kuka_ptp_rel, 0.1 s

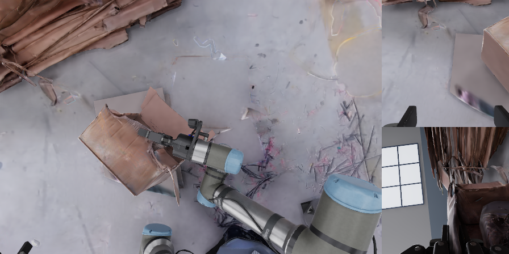R joints -35 -122 -100 42 93 97, 551 189 362, 56 83 -4, -12 4 -99, 15. L joints -27 -65 -84 -110 67 60, 350 543 546, 45 -2 -89, 1 -100 2, 88. Camera 511 -35 1110, 2 9 -100, -27 -96 -10

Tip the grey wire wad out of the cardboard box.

R: PTP_REL {A1 0.13, A2 -1.00, A3 0.01, A4 2.07, A5 -0.37, A6 2.32}
R: GRIP(0.0)
